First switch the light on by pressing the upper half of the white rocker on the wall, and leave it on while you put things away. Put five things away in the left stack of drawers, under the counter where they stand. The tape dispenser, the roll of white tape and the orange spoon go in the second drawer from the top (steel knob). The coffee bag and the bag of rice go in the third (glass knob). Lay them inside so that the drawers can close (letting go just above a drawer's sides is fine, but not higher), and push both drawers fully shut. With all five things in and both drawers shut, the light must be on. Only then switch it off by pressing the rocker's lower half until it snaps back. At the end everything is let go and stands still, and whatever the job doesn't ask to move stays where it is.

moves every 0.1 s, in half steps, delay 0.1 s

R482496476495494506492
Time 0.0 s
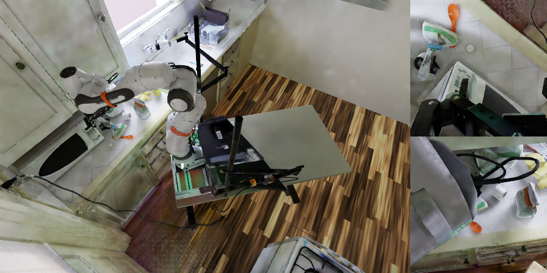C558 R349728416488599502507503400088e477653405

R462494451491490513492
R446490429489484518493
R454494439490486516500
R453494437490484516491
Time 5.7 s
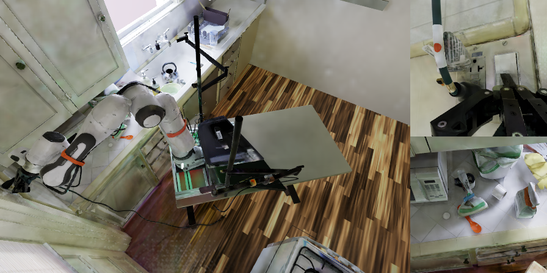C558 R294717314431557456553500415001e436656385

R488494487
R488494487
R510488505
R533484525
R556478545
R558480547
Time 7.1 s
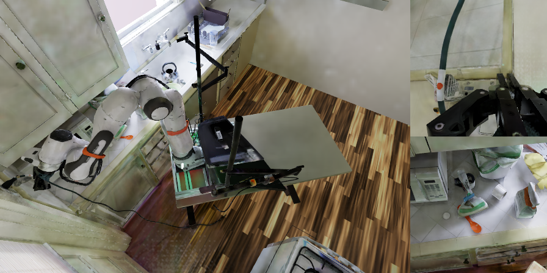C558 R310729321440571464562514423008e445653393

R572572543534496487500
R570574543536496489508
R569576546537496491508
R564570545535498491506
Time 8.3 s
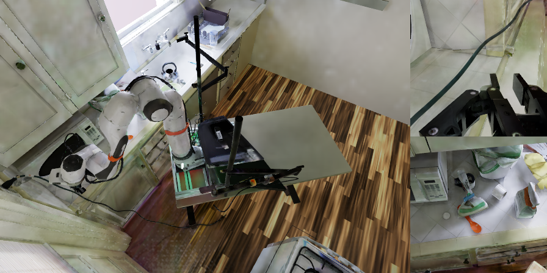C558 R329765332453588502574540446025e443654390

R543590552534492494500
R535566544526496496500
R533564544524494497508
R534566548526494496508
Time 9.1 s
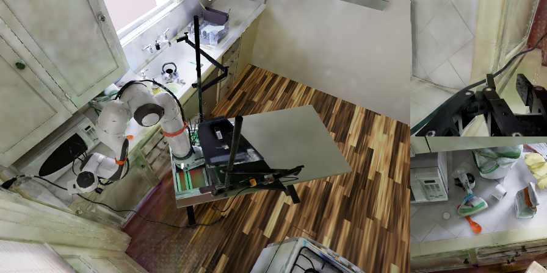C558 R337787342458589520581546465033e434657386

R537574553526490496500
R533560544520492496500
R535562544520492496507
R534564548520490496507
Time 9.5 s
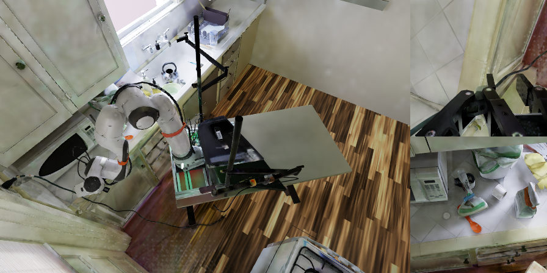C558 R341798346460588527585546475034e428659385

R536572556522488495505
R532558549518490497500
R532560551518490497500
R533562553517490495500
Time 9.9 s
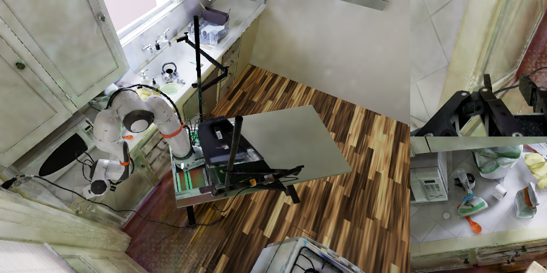C558 R345808352462587532588544484040e423663383

R537568558519488494500
R532554549516490497500
R534556548513490496507
R536558549513488496507
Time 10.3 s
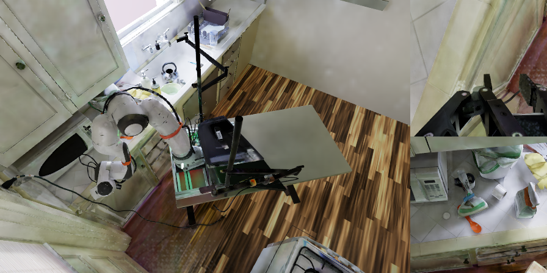C558 R349818357464586536591541493041e417666381

R538566555515486495506
R534552548511490496500
R536556548511490495500
R536558548511488495500
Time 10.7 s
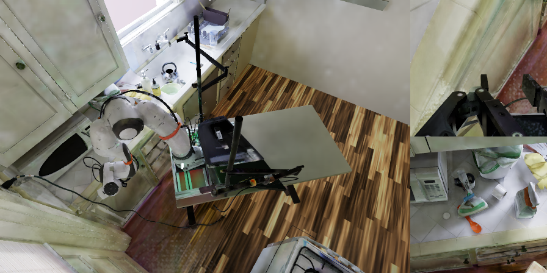C558 R353828363466586539593536501047e411671379

R537564551511486495500
R532552542509490495500
R532556542507490496507
R532560542507488496507
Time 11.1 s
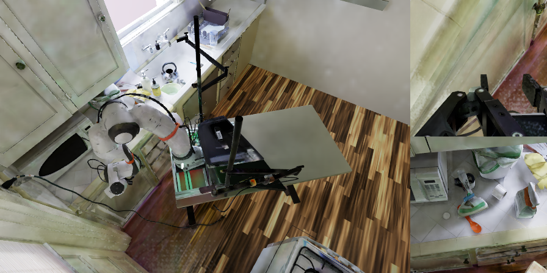C558 R358838370468585542595531508049e406676378

R533568546506486494505
R528554537505490496500
R528558537503490495500
R530562537503490495500
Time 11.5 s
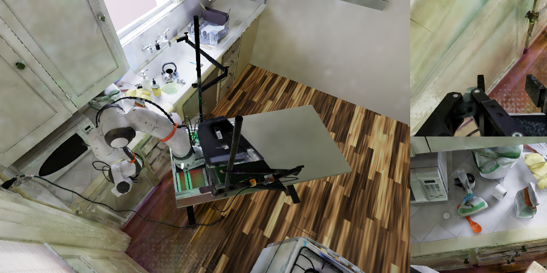C558 R362847376469585543595527515054e401683376

R534568542502488493500
R530556535501492496500
R532560534500492494507
R532564536500492494507
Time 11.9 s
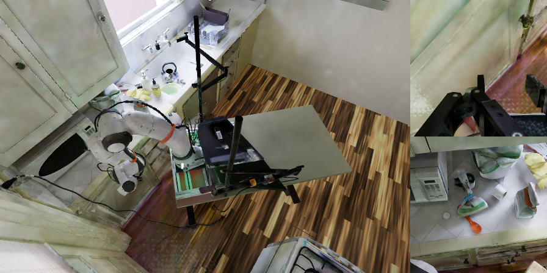C558 R367857381470585544595523521055e396690375

R536570541500492494505
R532558534499494496500
R532560536499494496500
R533564538499494496500
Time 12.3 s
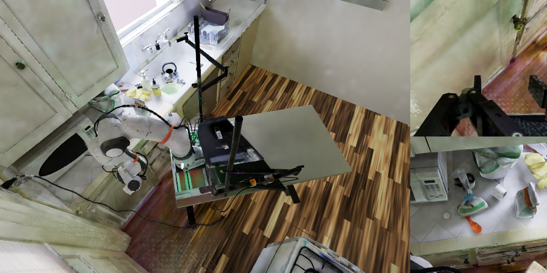C558 R371866386471585545595519525060e391698374

R535570544498494494500
R529556539
R529560541499498496507
R529562541497496499507
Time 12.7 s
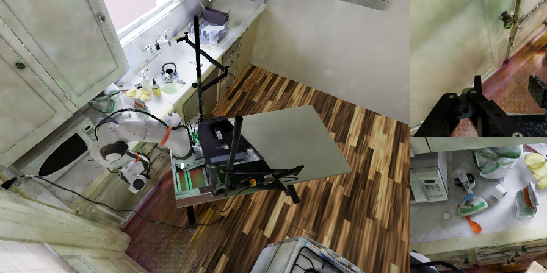C558 R376876391473585544595515528062e387708374

R533570544498496501506
R527556540
R529560539
R529564539499500503500
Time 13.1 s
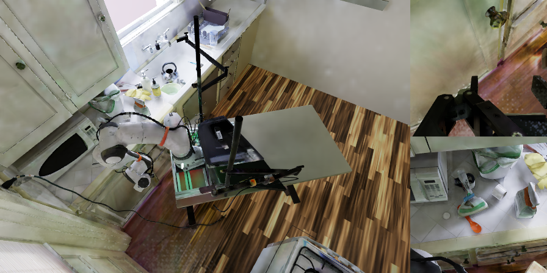C558 R381886396473586544594514530068e384718375

R531570545
R526556538
R527560540499500504507
R526562542500500506507
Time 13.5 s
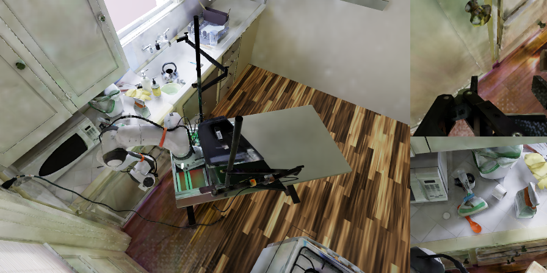C558 R385896402473585545594514530069e382728376

R528570544500502508506
R524556537500502506500
R521560542500504508505
R517562547500506513505
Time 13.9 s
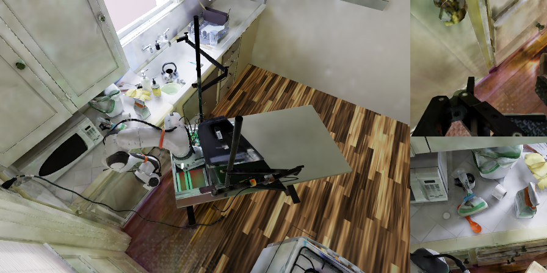C558 R389906407471583547594516530075e382739378

R515568556500506515500
R514556546499506511500
R508558552502508512505
R499558557503510516505
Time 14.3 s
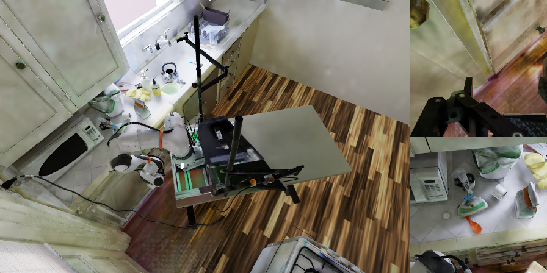C558 R392915414468580550594520527081e383750380

R492562568504512520500
R495546552503508516500
R491546557503510516500
R484546562503512518500
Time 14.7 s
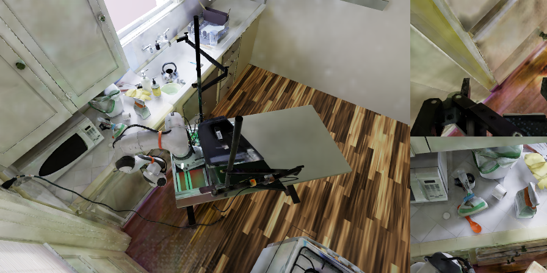C558 R391923422464576554593526524085e385760383

R482534552502510514500
R479532555500506508500
R475530554497504505500e504526553
R478520543e501516550
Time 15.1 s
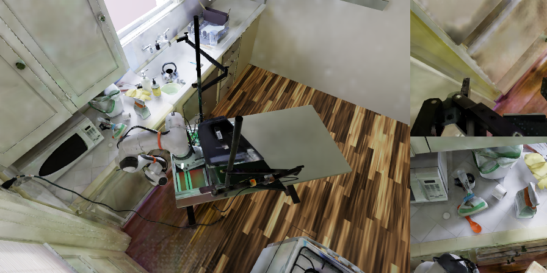C558 R388929429462573557593531522085e387766387

R477518541
R481516539
R482516535
R486514529
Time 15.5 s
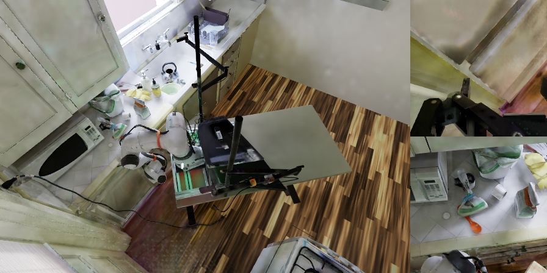C558 R384931435462572558592533520085e388769393

R497510524
R507506523496498495500
R517504520
R519502515
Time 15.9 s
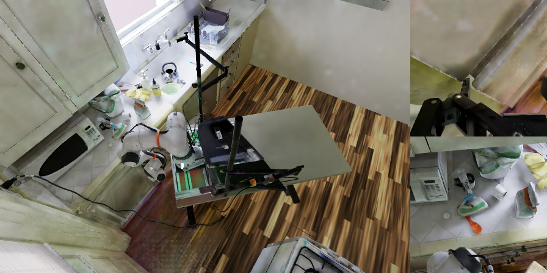C558 R383933439462573557592532521085e388770398

R519500513
R519498515
R519496515
R519496515
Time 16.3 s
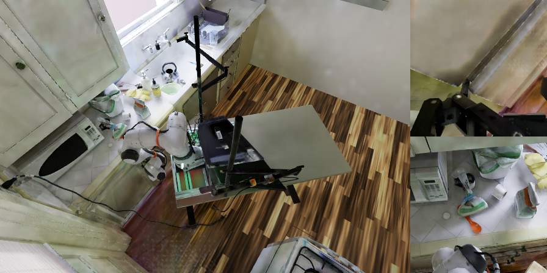C558 R383933439462573556592532521085e388770401

R519494515
R521494514
R521494512
R521494512
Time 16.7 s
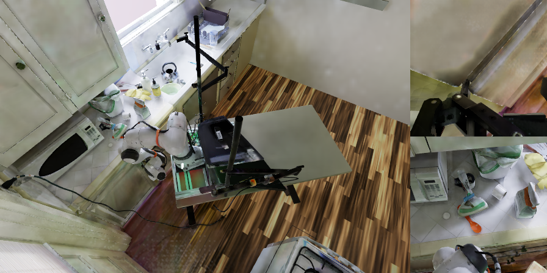C558 R383933439461573556592532521085e388770402

R521494512
R521494512
R521494512
R521494512
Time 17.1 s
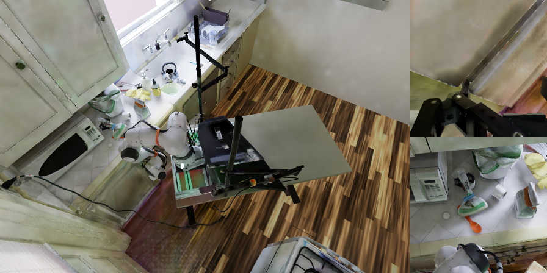C558 R383933439460573555592533522085e388770403

R521494512
R521494512
R521494512
R537490505498508488500
R556488497495510478500
R570488489492522481500
R582488481492536488500
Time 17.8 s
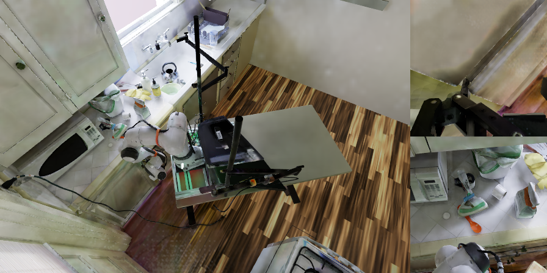C558 R384933438463575555593530521085e388769404

R593488475493542492500
R599486474495544491500
R604482470493532477500
R607476467491522463500
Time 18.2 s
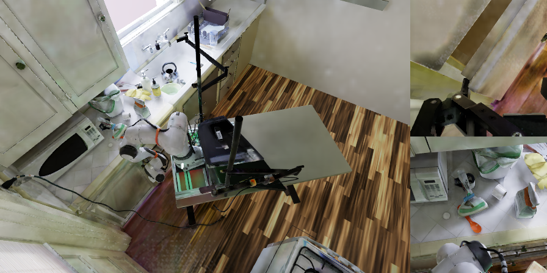C558 R391933433473578557596528506085e387768406

R609470460485514452488
R609464452482512447488e483452526
R589468464487512458490
R500500500500500500500
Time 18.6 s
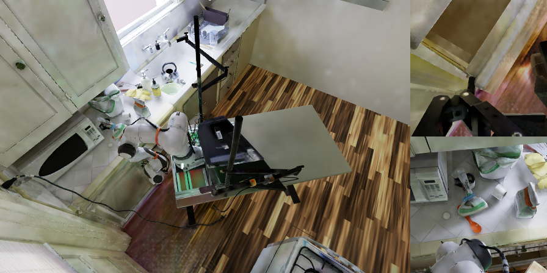C558 R398933427484583554599517504073e386766407

R500500500500500500500
R491502505502498508500
R493502504
R493500504
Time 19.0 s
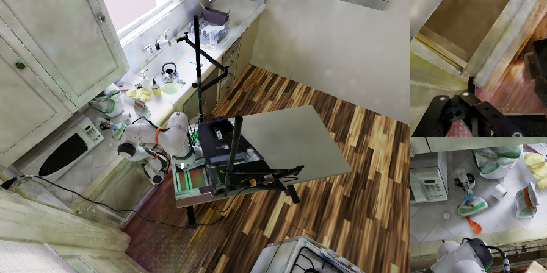C558 R399933427485583553599515505073e386765407

R493500504
R493500504
R507498496501510504500
R521494487503518503500
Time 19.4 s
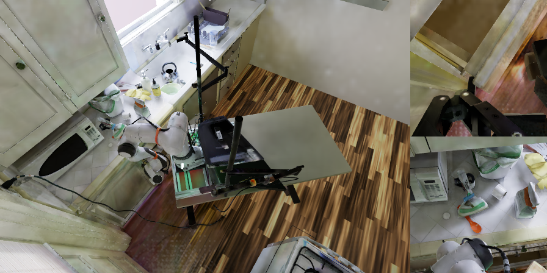C558 R399933427485583553599516504073e386766407

R537490478504526501492
R551488469506530498492
R574486454505534494488
R598486444503536491494
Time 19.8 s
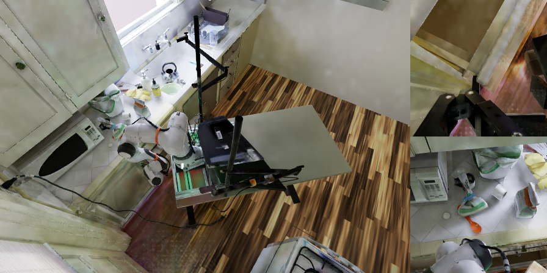C558 R400932424488582556598518494064e386766407

R590486451503528491495
R599484448503528489492e497500471
R593484450503528491493e499500469
R586482454504528492494
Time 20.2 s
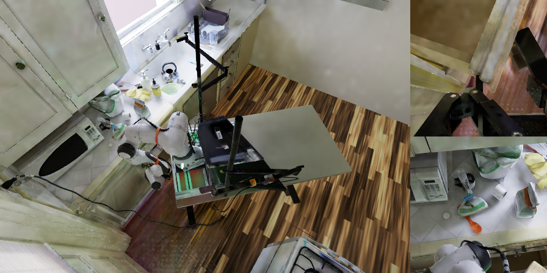C558 R409931417498582558597516482051e386767405

R572484469502520493500
R563484474503518495492
R554482479503518495493e497494471
R551482482505518496495e497494470
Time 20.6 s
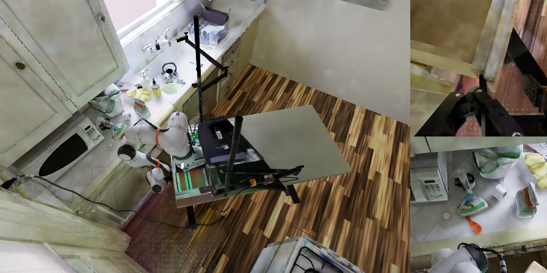C558 R415931412503582558596515474044e387767402

R552484484505516494500
R550484485505514494500
R548484485503514495500
R546482486503514495500
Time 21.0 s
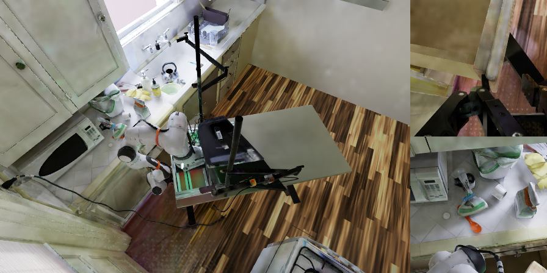C558 R419931410505581558594515471045e387768400

R546482486503514495500e496490468
R546482486503512495500e497490463
R541482489503510495500
R536482493503508495500
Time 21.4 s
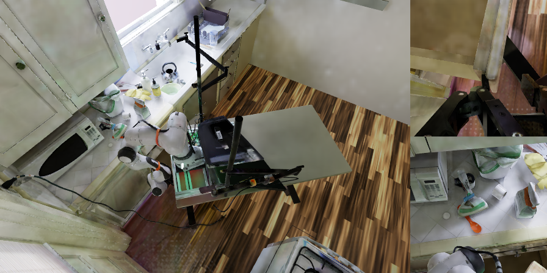C558 R421931408507581559593515468045e387768399

R530484497501508496500
R527484498501508496500
R525484499501506496500
R525484501501506496500
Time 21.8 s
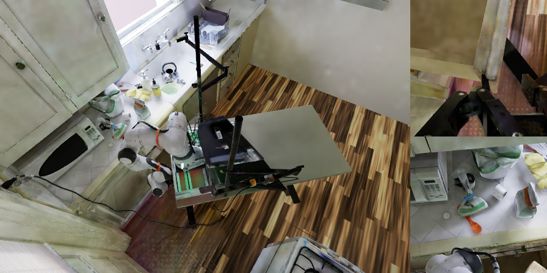C558 R422931407508581559593515467045e387768397

R523484501501506496500
R520484504
R516484505
R513484509
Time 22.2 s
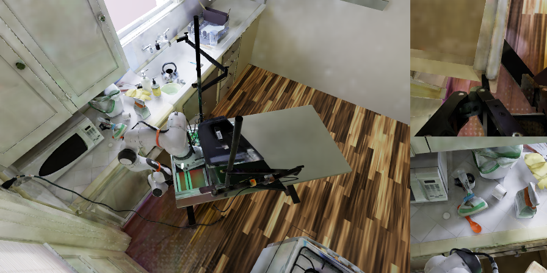C558 R423931406510581558593514465045e387768396

R511484509
R509486510
R509486510
R509486510
R509486510
R509486510
R509486510
R510486512
R510486512
R509486510
R505440503505504490500
R501392496507506483500
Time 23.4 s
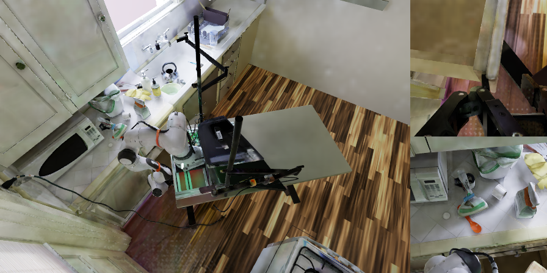C558 R424930406511581558592513464045e386765396

R492356475505506475500
R481334453501502475500
R460336426493496477500e462342499
R451380438491492486500e476378497
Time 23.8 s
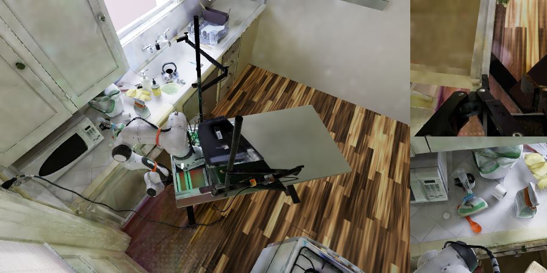C558 R425912402524578558591503459045e382753396

R437390432488490489500
R432392423484486488500
R425386406479484486500
R413376403475478487506
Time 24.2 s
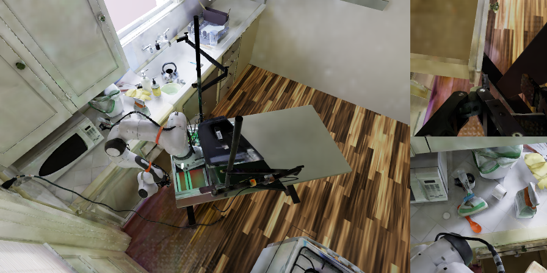C558 R421897391528579554592495461045e379736396

R405368408472476490506
R421398441479478494506
R419394450477476494500e515386522
R416388451475470495500
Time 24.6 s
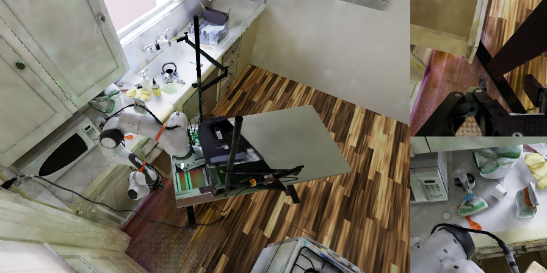C558 R412882380529583547594486468052e380721399

R403374444470464497500
R390360442465458501500
R408390461473466502500
R409390476475462506500
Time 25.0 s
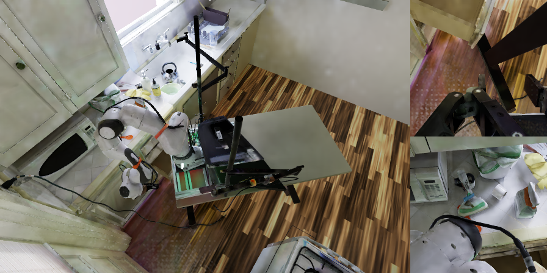C558 R403866372525589539597480484052e384706403

R406388481473458508500
R398382481470450511505
R390374488471446515505
R387376500475442520505
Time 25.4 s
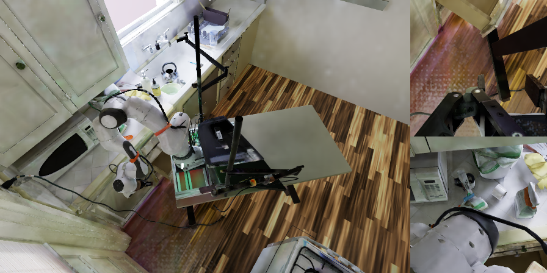C558 R394853370517594531598480504057e391691408

R387380506479440525500e599374503
R388386510482438529500e600384492
R388390512487438531500
R387392514489436533500
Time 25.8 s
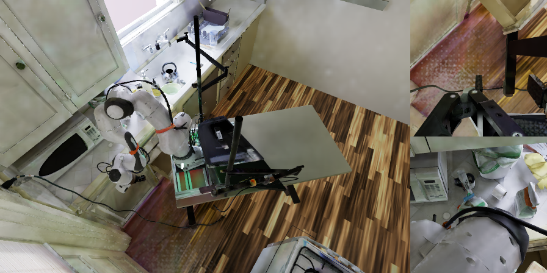C558 R383839371503597523595490528058e402677410

R387394514492436534500
R387396512494436535500
R387398512495438537500
R384398511497438537500
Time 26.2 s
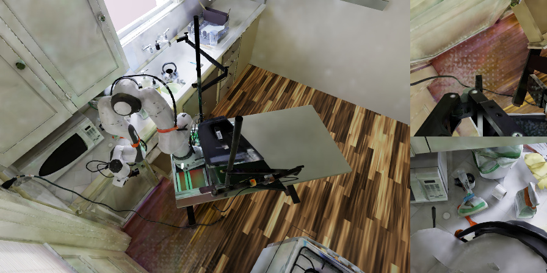C558 R371828373485598515586505551058e413667409

R382398511499438536500
R378400519503438537500
R374402525503438537500
R371416536504440532500
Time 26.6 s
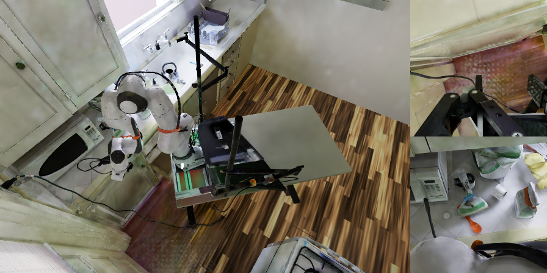C558 R360817376468595508568517571058e421662408

R372428546505444530500
R383444547504452526500
R393454554503452522500
R399460561502454518500
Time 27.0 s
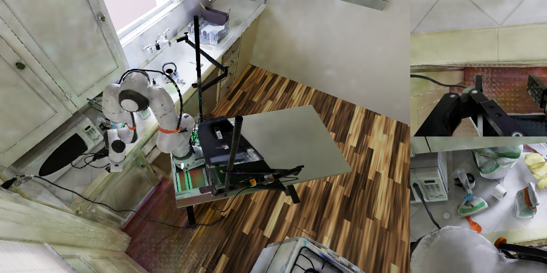C558 R349810384458591501549522584058e423661411

R404466561499456517500
R414462568500458515500
R426456571500460515500
R431450576501460516500
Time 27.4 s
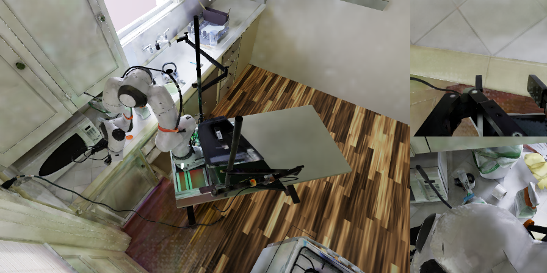C558 R343807395455589494533523592058e424662419

R438454557500468515500
R444450561502472514500
R447444567505474515500
R450438576507472517500e537510564
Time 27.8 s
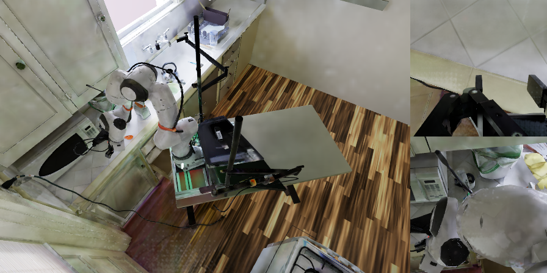C558 R342804405454588488523524594058e427664427

R452442567507476517500e534508556
R457446576507480517500
R458446582507482517500
R458440588510482518500
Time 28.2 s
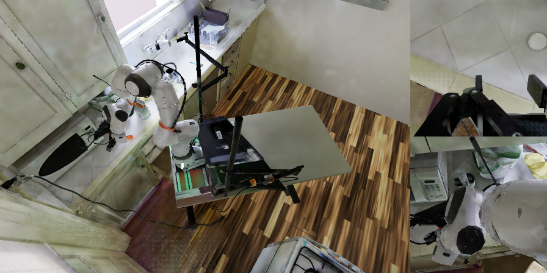C558 R342799415452587487516523596058e432664432

R457446576509484516500
R458446582512486517500
R458448588514490517500
R462446600514490519500
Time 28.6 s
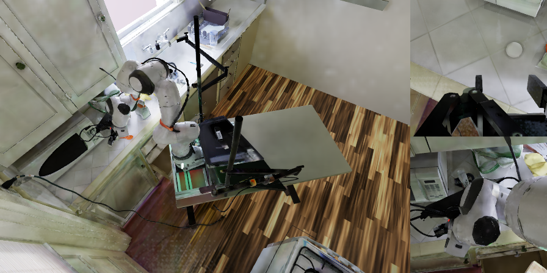C558 R342795425450586489514521597058e437664436

R462450587514490517500e537506531
R464450593514494519500
R461450598514498519500
R459446603514502519500
